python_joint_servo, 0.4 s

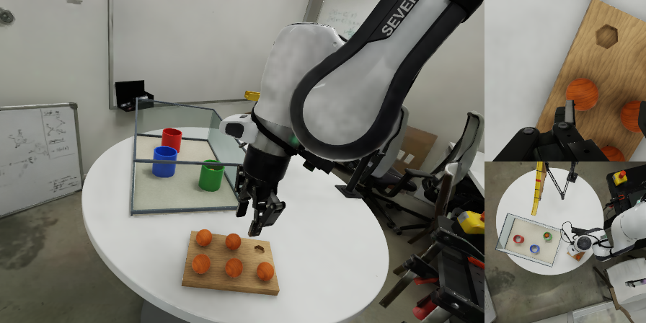R joints 19 32 -5 -132 8 164 -56, 488 114 95, -2 1 -100, -89 45 2, 52. Camera 342 450 397, 45 -78 -44, -77 -58 25
arm.servo_j([0.325, 0.566, -0.085, -2.311, 0.148, 2.864, -0.985])
arm.gripper.move(0.052)

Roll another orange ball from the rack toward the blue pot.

arm.servo_j([0.325, 0.638, -0.088, -2.253, 0.153, 2.896, -0.978])
